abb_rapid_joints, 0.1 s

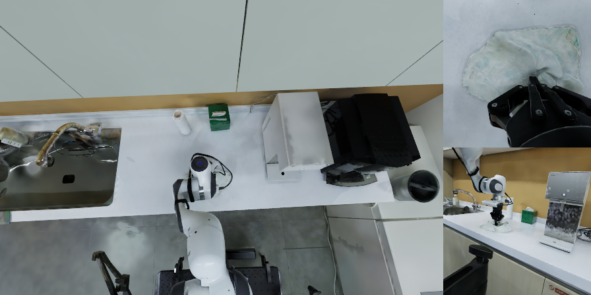R joints 0 30 6 -108 -2 137 4, 626 59 24, -3 1 -100, -1 100 1, 0. Camera 452 -28 1140, 30 -1 -95, -3 -100 0
MoveAbsJ [-0.2,29.6,5.7,-107.9,-1.6,136.6,4.4], vmax, fine, tool0;
g_MoveTo 0.0;

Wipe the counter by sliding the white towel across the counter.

MoveAbsJ [0.5,30.8,5.2,-107.9,-2.7,139.1,5.4], vmax, fine, tool0;
g_MoveTo 0.5;
